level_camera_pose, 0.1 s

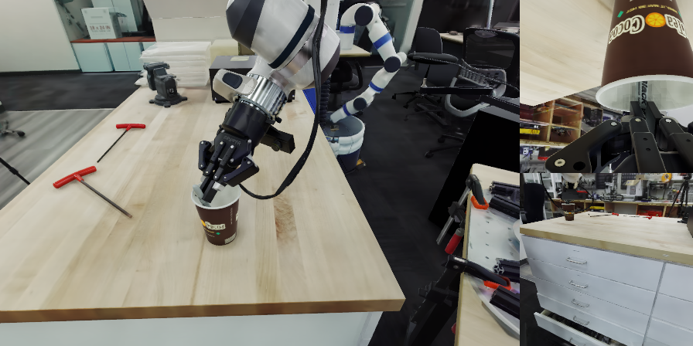R -96 293 369, -49 64 -59, 77 0 -63, 10. Camera 408, -1 56 83, 100 1 0
R476573342451564441577500437010

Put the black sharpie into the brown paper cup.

R476573342451564441577500437000
